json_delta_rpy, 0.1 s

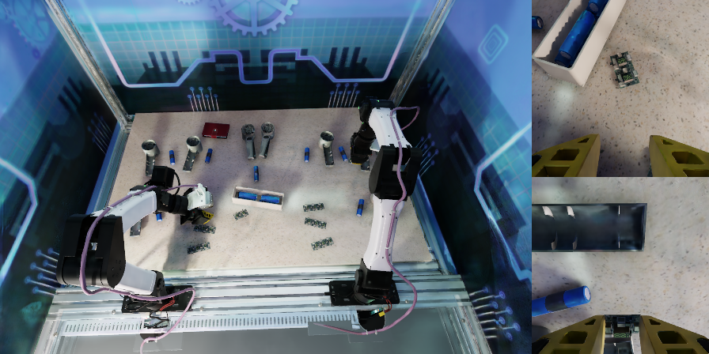R 453 -355 72, 0 2 -100, -99 17 0, 24. L 256 163 71, 13 -73 -67, -99 -13 -4, 35. Camera -147 -8 901, 54 -2 -84, -3 -100 0

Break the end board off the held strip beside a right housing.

{"right": {"grip": 0.14}, "left": {"position": {"x": 5.1, "y": 13.1, "z": -6.3}, "rotation": {"roll": 0.3, "pitch": -0.5, "yaw": -1.4}, "grip": 0.54}}
